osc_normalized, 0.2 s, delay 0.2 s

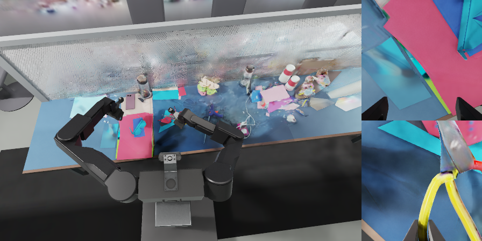R 445 -40 163, 19 23 -96, 79 -61 1, 9. L 501 374 184, 0 0 -100, -50 -87 0, 64. Camera -165 -48 1314, 48 0 -88, -4 -100 -2

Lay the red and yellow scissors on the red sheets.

[-0.079, 0.099, -0.050, 0.023, -0.004, 0.006, 1.00, 0.000, 0.000, 0.000, 0.000, 0.000, 0.000, -0.28]
